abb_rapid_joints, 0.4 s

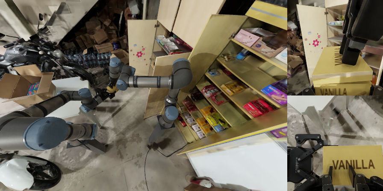R joints -20 -98 -96 -64 87 21, 346 78 460, 13 19 -97, 74 -67 -4, 35. L joints -100 -73 -140 -162 -59 188, 348 91 405, 72 -66 -22, -67 -74 0, 79. Camera -324 -13 1188, 57 -20 -80, -21 -97 10
T_ROB_R: MoveAbsJ [-20.4,-97.8,-95.7,-63.6,87.1,21.1], vmax, fine, tool0;
T_ROB_R: g_MoveTo 34.6;
T_ROB_L: MoveAbsJ [-100.4,-73.3,-140.0,-161.7,-59.0,187.6], vmax, fine, tool0;
T_ROB_L: g_MoveTo 79.2;

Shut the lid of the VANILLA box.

T_ROB_R: MoveAbsJ [-20.2,-97.5,-97.0,-62.3,87.0,21.4], vmax, fine, tool0;
T_ROB_R: g_MoveTo 34.7;
T_ROB_L: g_MoveTo 61.2;
